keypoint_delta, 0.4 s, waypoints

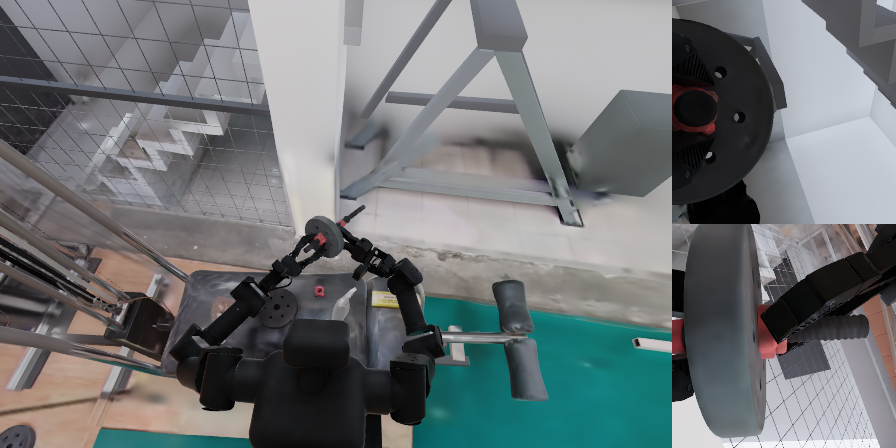R -1 1107 684, -83 -1 57, 21 -94 28, 31. L -47 1083 629, 71 -17 68, 70 25 -66, 45. Camera 1400, 1 84 55, 100 -2 0

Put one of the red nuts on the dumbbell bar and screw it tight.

R499500499502490504498511498 L478489527501523486576528424
